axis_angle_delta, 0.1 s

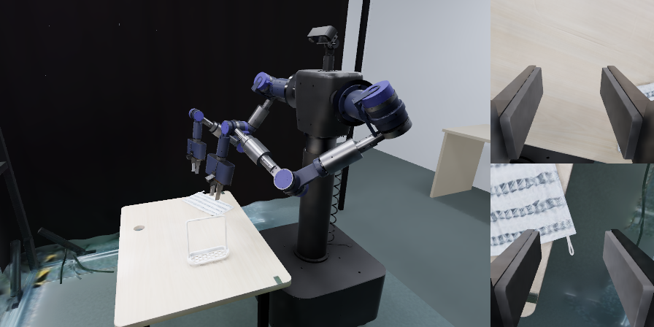R 478 -427 148, 13 5 -99, 27 -96 -1, 37. L 468 -14 180, 19 -3 -98, 33 -94 10, 36. Camera 746 1147 763, -32 -88 -34, -94 34 0

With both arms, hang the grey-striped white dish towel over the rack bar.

right position: 2.0 1.9 -1.4; rotation: 0.09 -0.42 0.91 6.1; gripper: 3.6
left position: -3.3 -4.8 -2.8; rotation: -0.22 -0.52 0.82 4.9; gripper: 3.6
